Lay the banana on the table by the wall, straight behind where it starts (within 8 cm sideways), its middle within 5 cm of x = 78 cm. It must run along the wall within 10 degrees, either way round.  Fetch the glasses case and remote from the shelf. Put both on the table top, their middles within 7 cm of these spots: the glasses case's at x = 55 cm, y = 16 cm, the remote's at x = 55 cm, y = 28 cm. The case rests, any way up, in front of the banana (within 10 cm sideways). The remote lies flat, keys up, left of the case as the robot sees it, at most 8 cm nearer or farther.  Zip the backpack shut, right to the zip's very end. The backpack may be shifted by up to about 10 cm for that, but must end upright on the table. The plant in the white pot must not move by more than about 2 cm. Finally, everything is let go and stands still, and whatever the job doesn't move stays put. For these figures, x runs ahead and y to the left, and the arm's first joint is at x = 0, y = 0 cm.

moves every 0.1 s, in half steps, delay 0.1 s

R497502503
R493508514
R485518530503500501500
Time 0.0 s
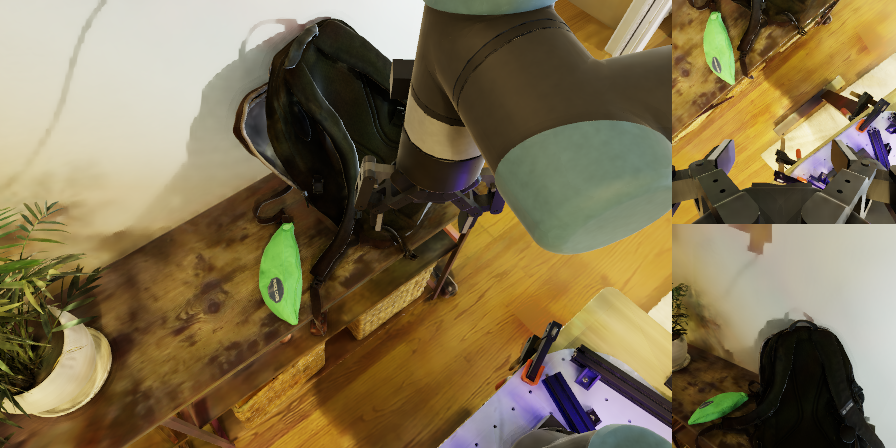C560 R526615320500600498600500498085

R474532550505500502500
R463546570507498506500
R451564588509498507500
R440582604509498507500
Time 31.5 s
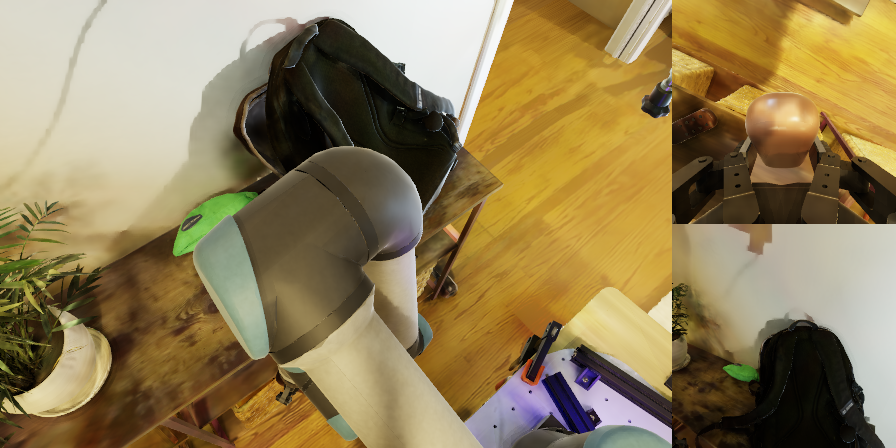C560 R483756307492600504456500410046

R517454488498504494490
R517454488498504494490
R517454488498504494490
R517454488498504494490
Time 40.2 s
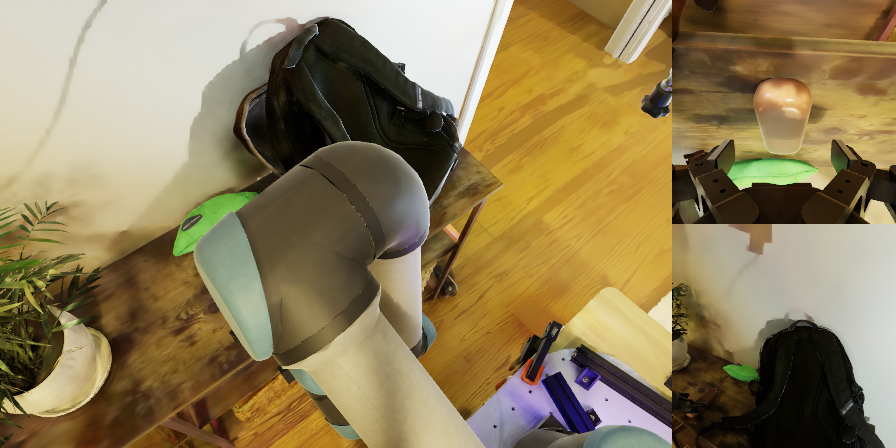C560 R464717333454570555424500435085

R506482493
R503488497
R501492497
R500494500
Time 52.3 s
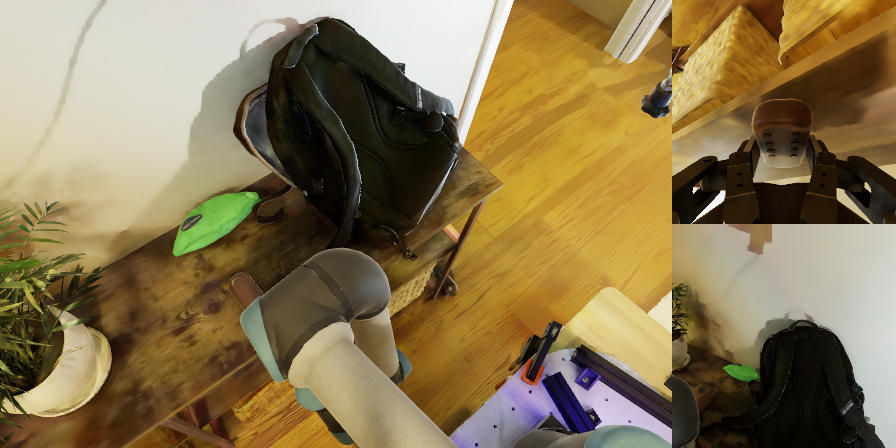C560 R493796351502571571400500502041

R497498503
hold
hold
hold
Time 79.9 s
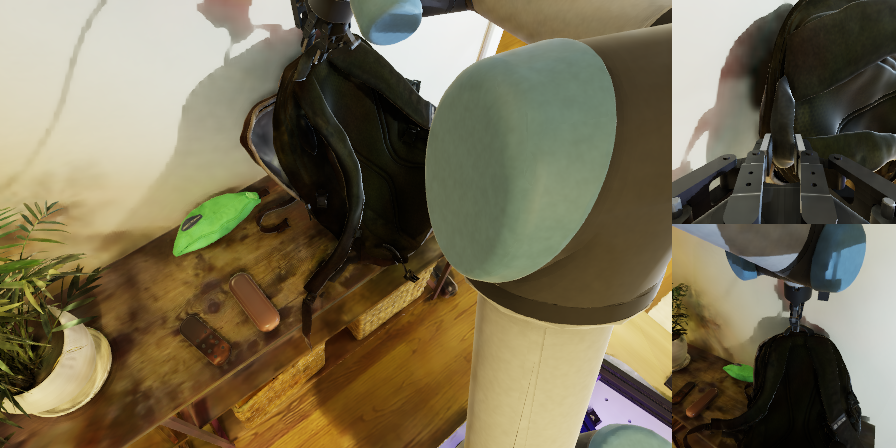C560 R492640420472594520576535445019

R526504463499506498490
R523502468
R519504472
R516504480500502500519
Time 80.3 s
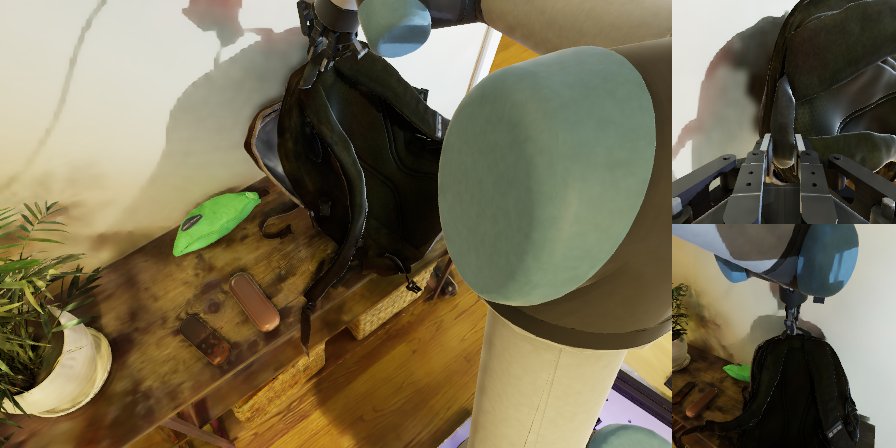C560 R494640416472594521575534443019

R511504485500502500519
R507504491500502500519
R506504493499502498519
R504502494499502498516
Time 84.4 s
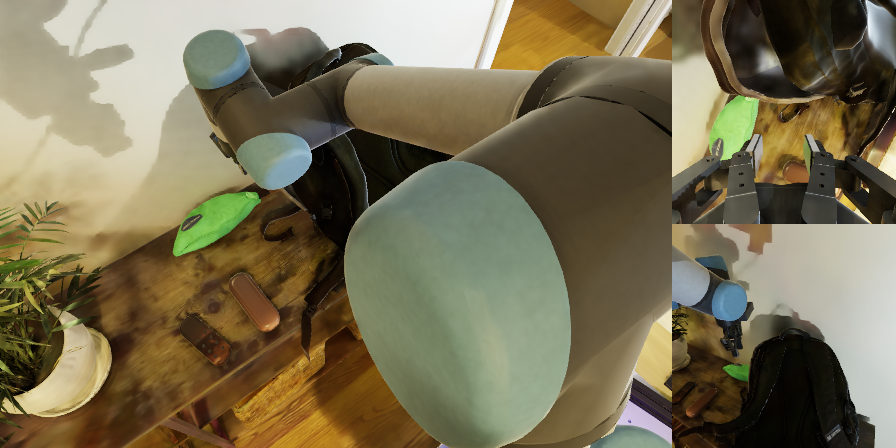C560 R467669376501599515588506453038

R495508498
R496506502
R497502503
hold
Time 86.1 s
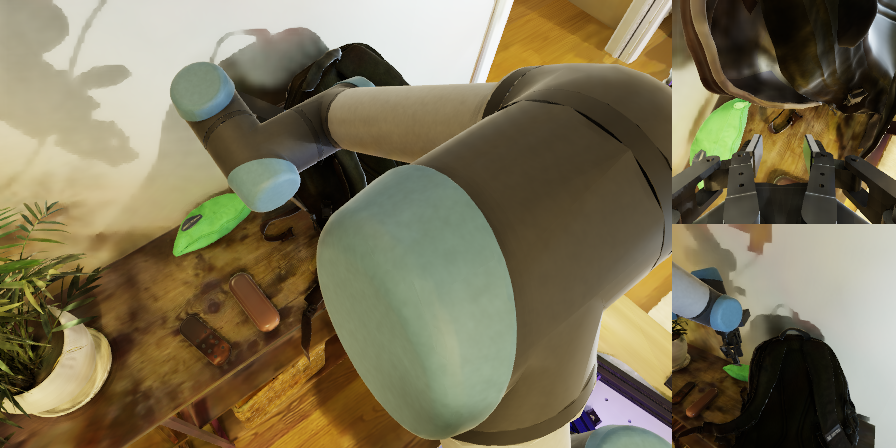C560 R469678376512597522590499456038

R563634480539486429500
R565624474544484425500
R562610467548482423500
R558592462551480426500
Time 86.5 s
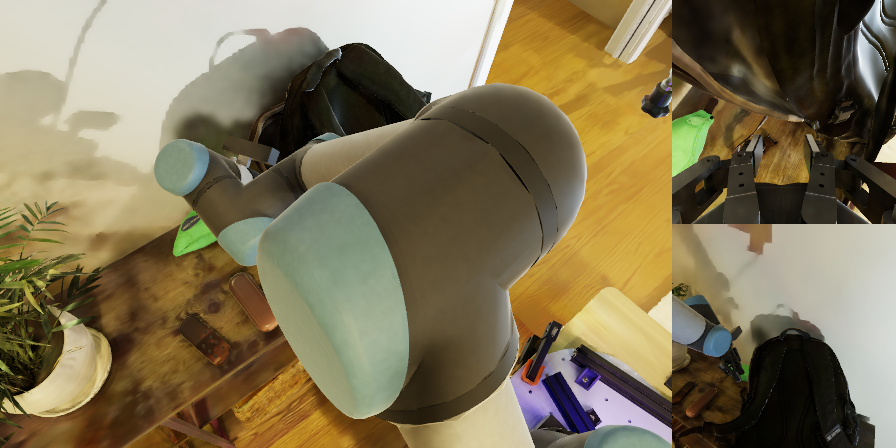C560 R476694374536585538589480459038

R551574457551478431500
R542556456547478437500
R533540455544478444500
R526528459535482455500
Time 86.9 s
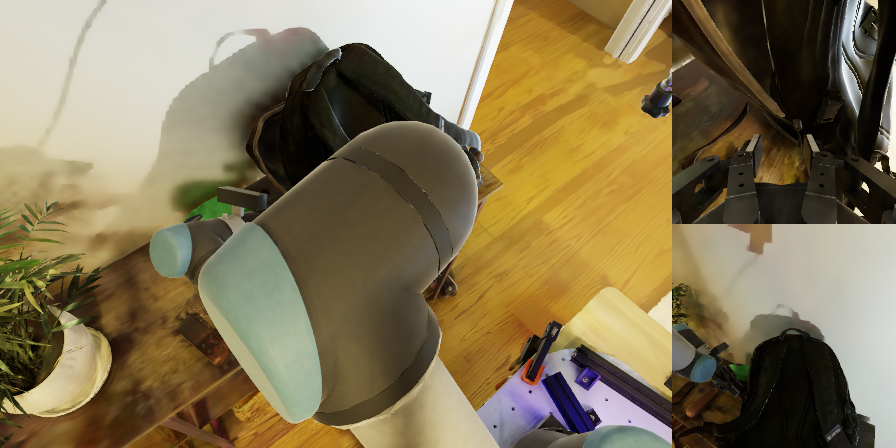C560 R482703370554562557584463460038

R518520466527486467500
R513514475517490478500
R508510483510494487500
R506508489505498491500
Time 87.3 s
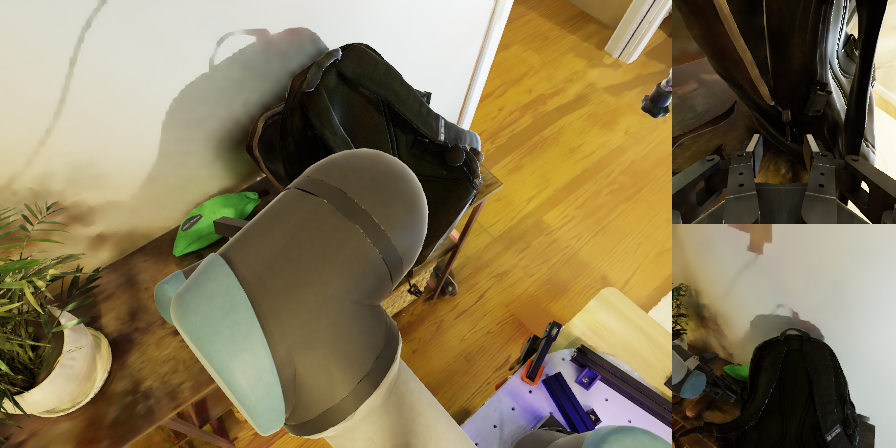C560 R485705367558546567580456460038

R503506492
R503506492
R502504495
R500504496
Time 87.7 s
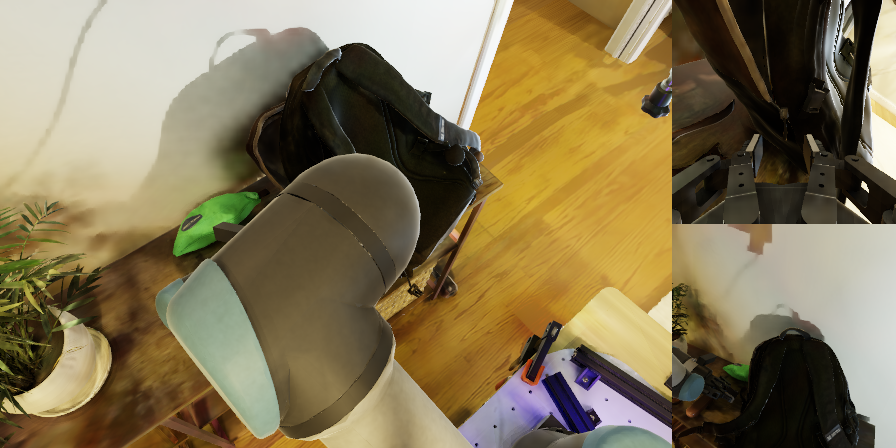C560 R485705366559543568580455460038

R501502497
hold
hold
hold
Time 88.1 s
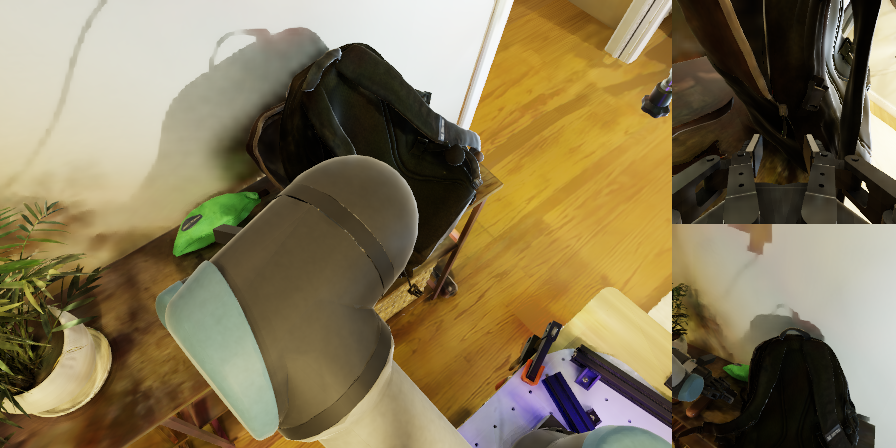C560 R485706365559542568579454460038

hold
R505502507499500503479
R509504511501500502479
R511506515501498502479
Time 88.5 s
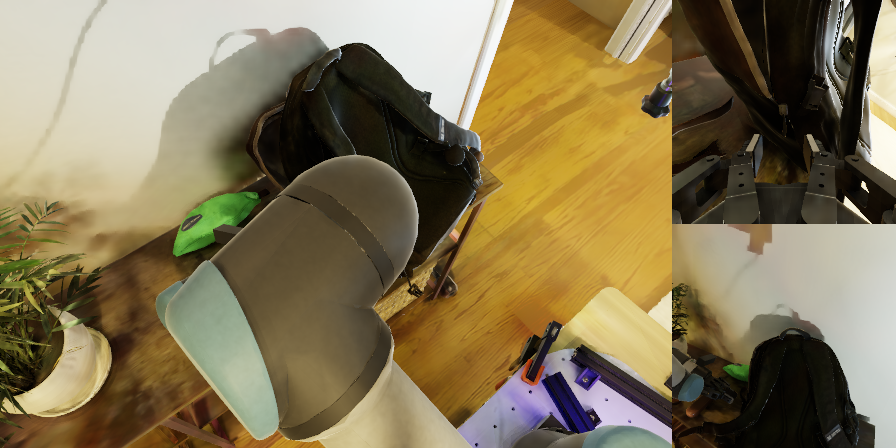C560 R485706366559543568579454460038

R514508518
R514508518500500500489
R514508518
R513508516
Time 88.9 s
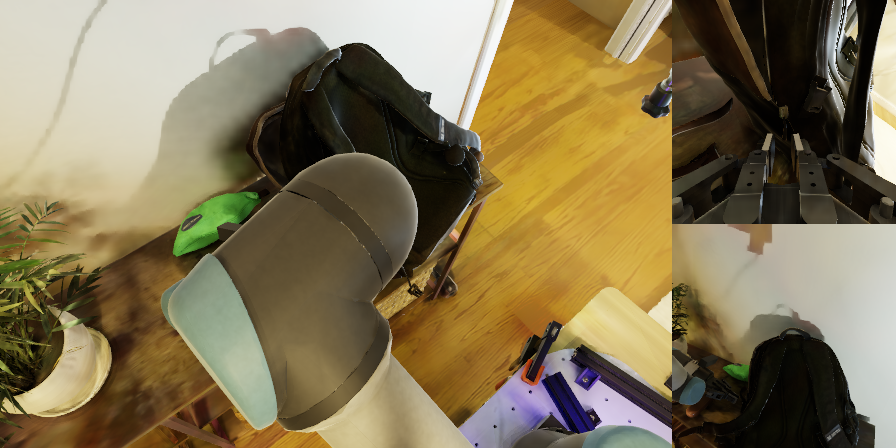C560 R487707367559543568580454460017

R513508514
R510506513
R510506513
R509504511
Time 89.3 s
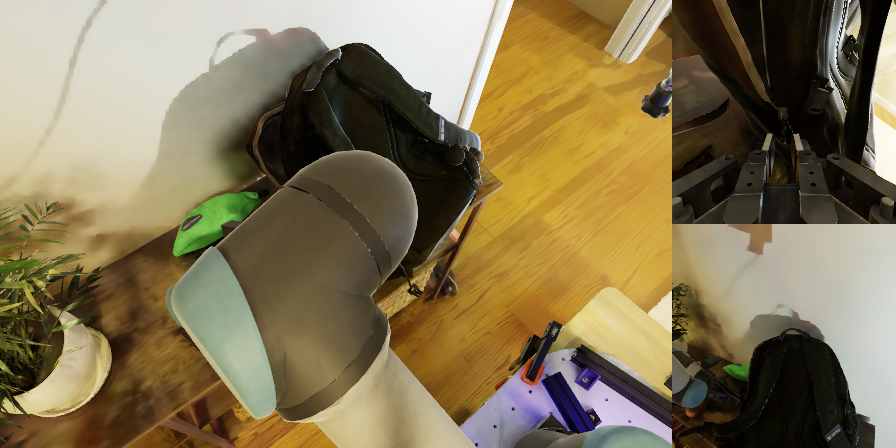C560 R488708369559543568579454460017

R507504512
R507504510
R507504510
R507502510
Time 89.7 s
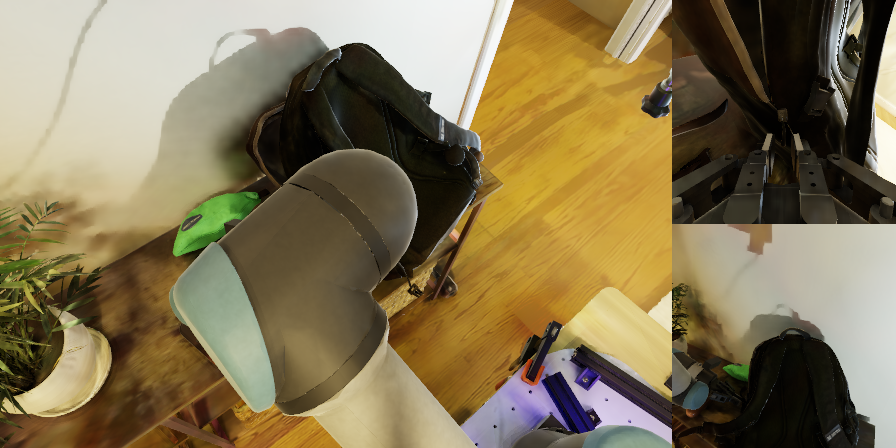C560 R489709370559543568579454460017

R506502508
R506502508
R506502508
R506502508
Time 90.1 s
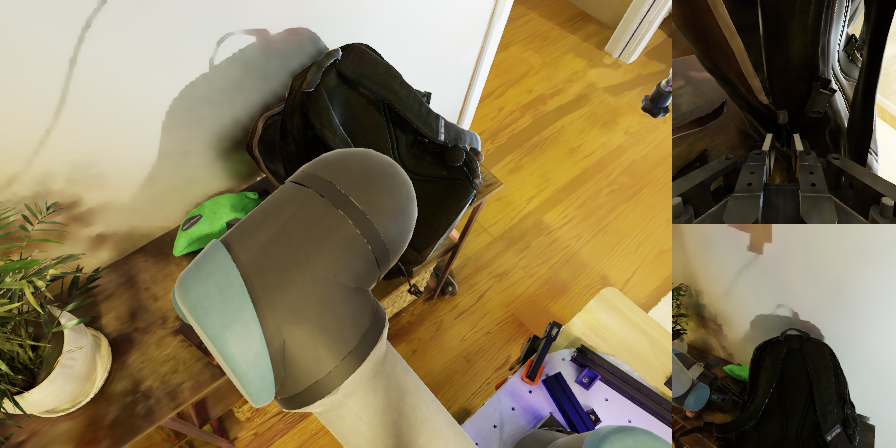C560 R490709370559543568579454460017

R506502508
R506502508
R506504508
R506502508
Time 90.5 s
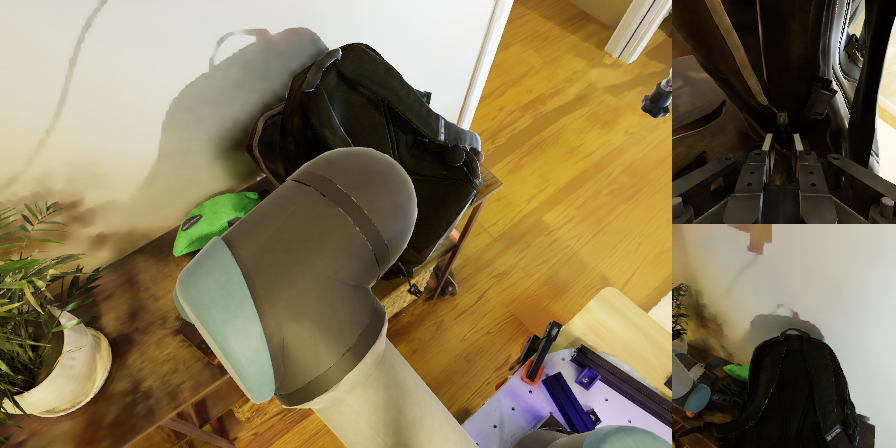C560 R490709371559543568579454460017

R505502507501498502483
R504502505501498502483
R504502505501498502483
R503502503
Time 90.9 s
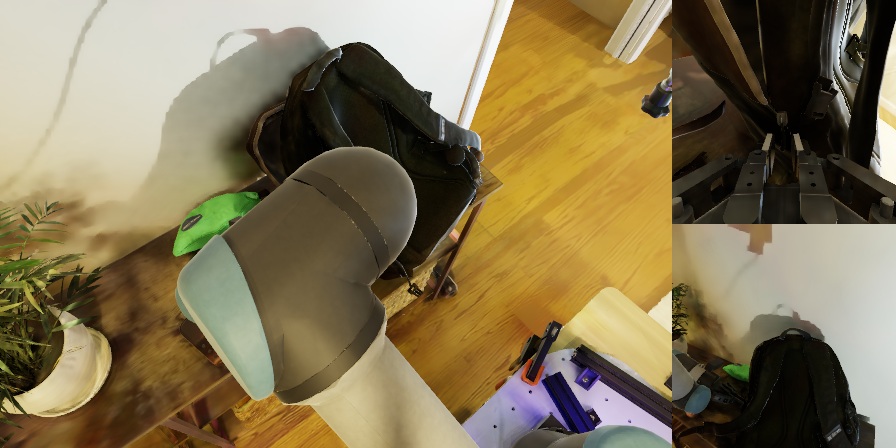C560 R490709372559543569580454461012

R503502503500500500493
R503502501500500500494
R503502501500502500494
R503502501500502500494
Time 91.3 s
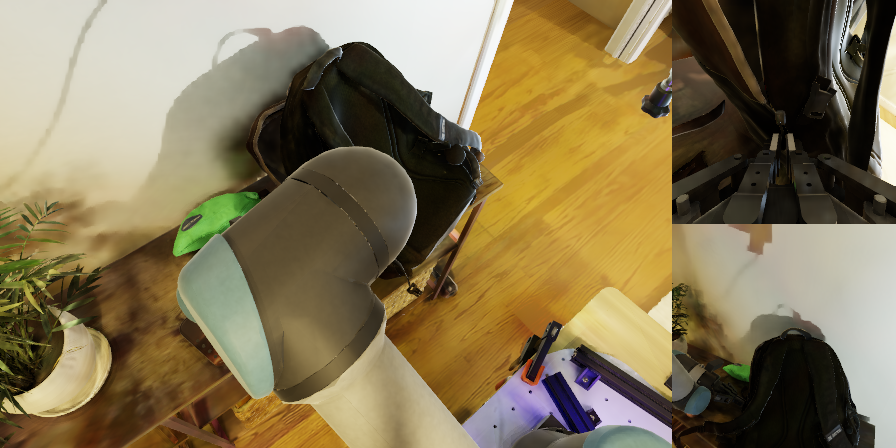C560 R491709372558543569580454461006

hold
hold
hold
hold
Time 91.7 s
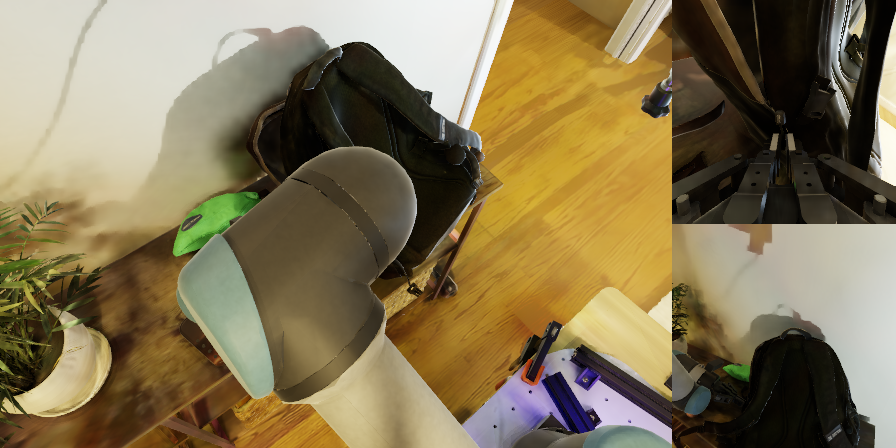C560 R491709372558543569580455460006

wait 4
R495494504497500503494
R488484507495500504494
R481476510494500507494
R474468511493500509494
R469460513494500511494
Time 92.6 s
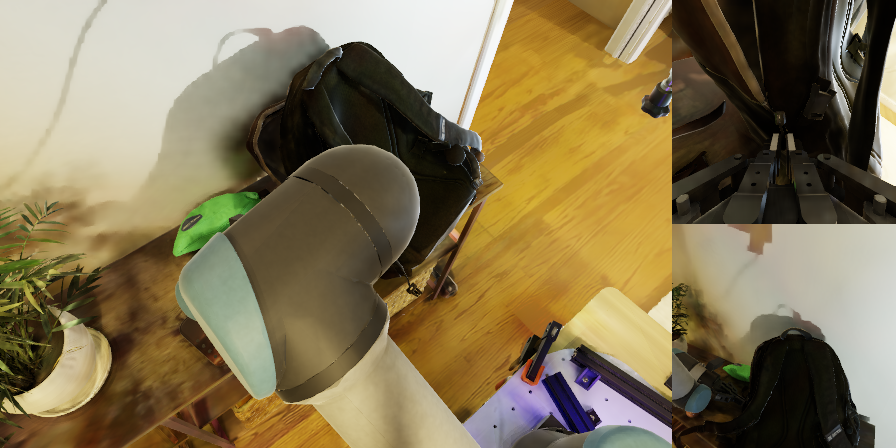C560 R490709372558545568580455461006

R467458514492500512494
R466456517493500514494
R468456516493500514494
R468454516495502513494
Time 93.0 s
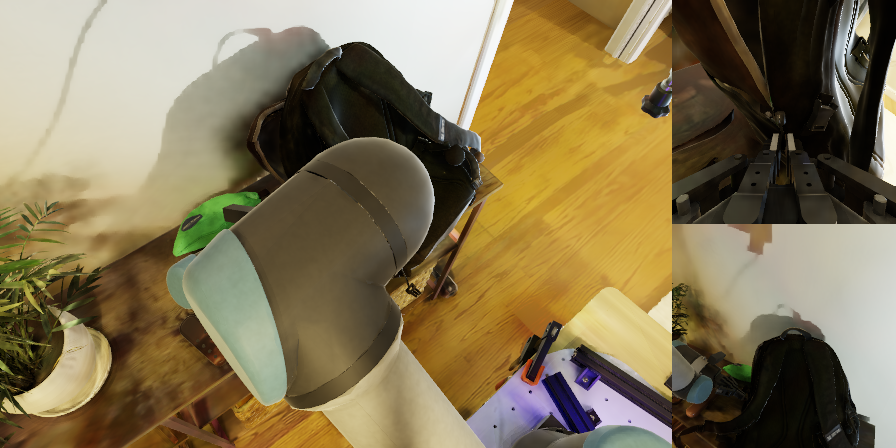C560 R487705373556550566582457463006

R469452515495502513494
R470452517495504515494
R470450517495504515494
R470450517496504517494
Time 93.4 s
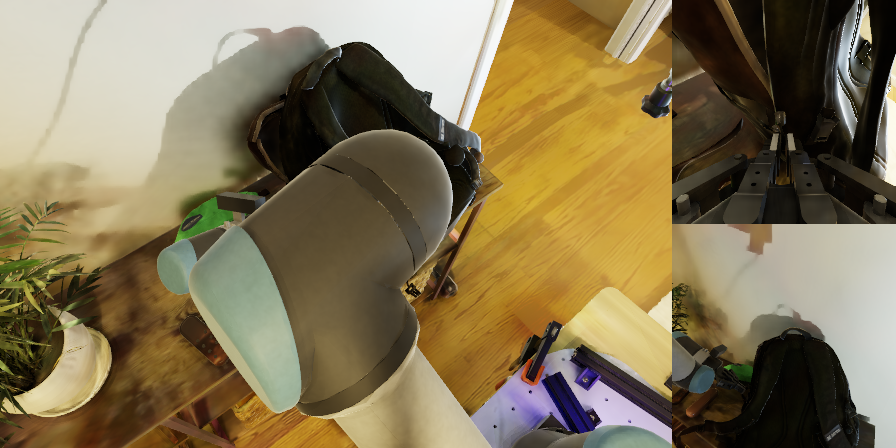C560 R484700375554554565584461463006

R471450519496504517494
R471448519496504517494
R473450518497504514494
R475450517498506516494
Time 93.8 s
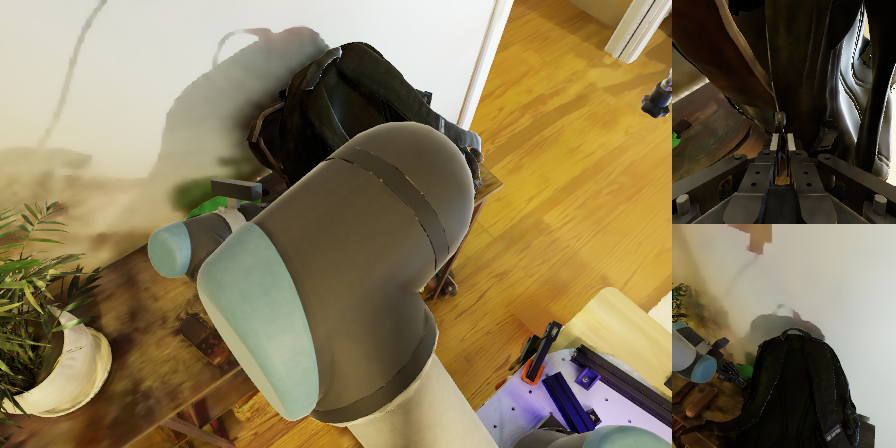C560 R480696377551559562586465463006

R476448519498506516494
R478448520498508516494
R478446520499508518494
R479446522499508518494
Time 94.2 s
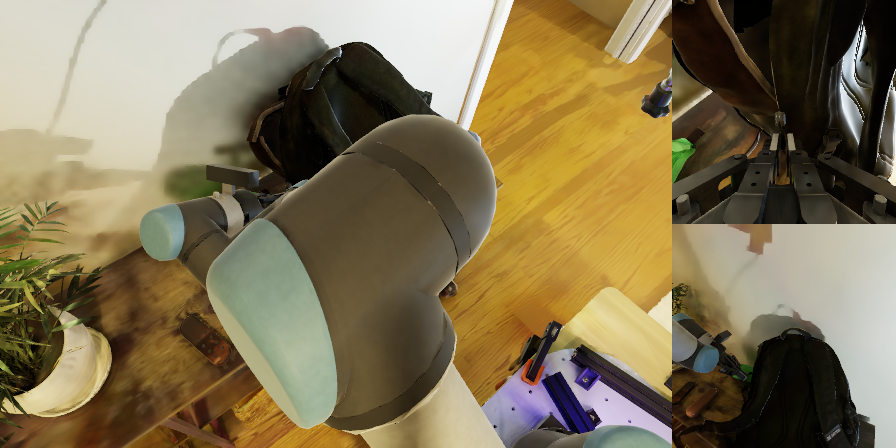C560 R478691378549563560587470461006

R479446522499508518494
R479446522499508518494
R483452520498508516494
R485452521498508516494
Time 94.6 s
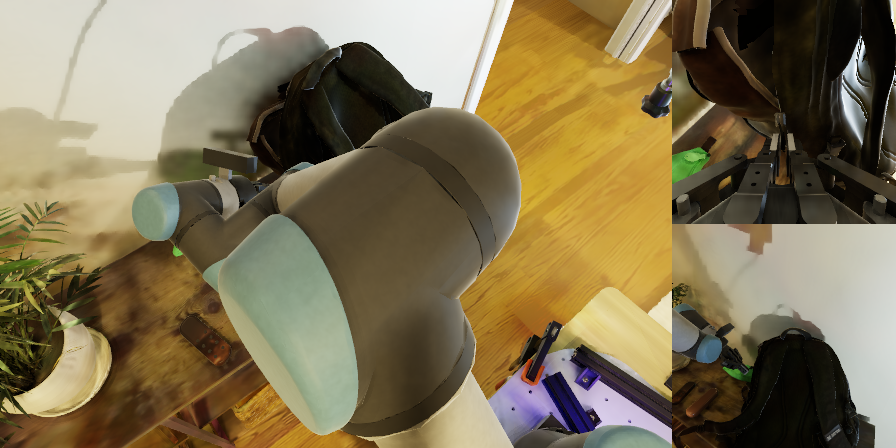C560 R476686380546567558588475459006

R485452521498510516494
R486450523499510518494
R487448525499512518494
R487446525499512518494
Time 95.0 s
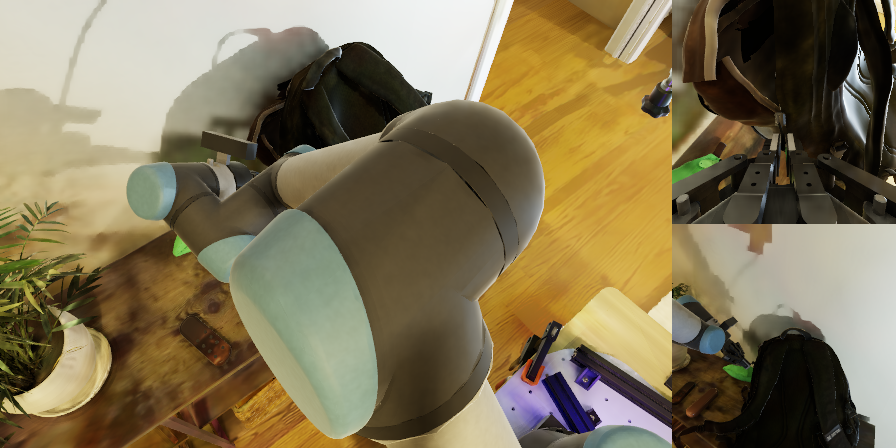C560 R474682382544571556588480456006

R488446527499512518494
R490454522498510516494
R490454524499512518494
R491454525500514520494
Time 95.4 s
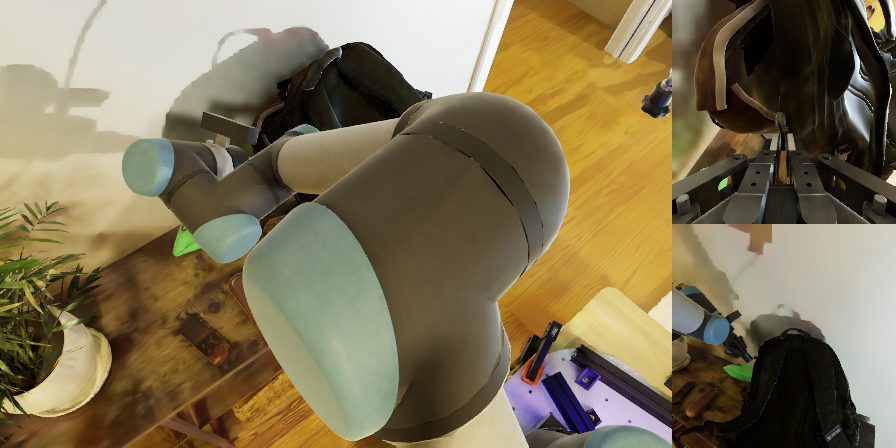C560 R473677385542574553587485452006

R492452527500518522494
R491450530501520523494
R493456525502518519494
R494456527502520521494
